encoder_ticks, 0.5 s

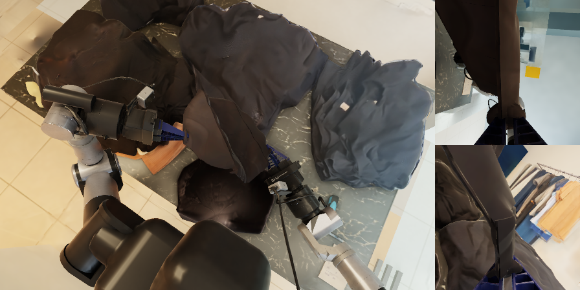R joints -57 -63 77 -103 125 32 57, 437 9 187, 39 91 13, 64 -37 67, 10. L joints -24 44 53 -127 119 97 9, 287 196 373, 44 -86 -24, 19 -18 97, 9. Camera 141 11 981, 26 17 -95, 53 -85 0
1403,1330,2921,873,3468,2417,2702,10,1775,2546,2655,599,3397,3152,2151,9

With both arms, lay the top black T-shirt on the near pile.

1427,1264,2938,859,3580,2371,2512,0,2064,2291,2684,585,3390,3264,2504,0
